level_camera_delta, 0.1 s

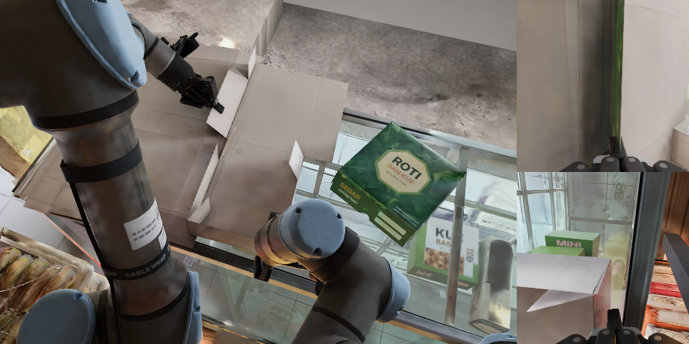R 3 749 270, -21 95 25, -27 19 -95, 1. L -103 767 650, 68 70 -19, 68 -71 -19, 2. Camera 811, 0 86 52, 100 0 0

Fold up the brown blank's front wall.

R498487493497499501499 L500500500500500500498
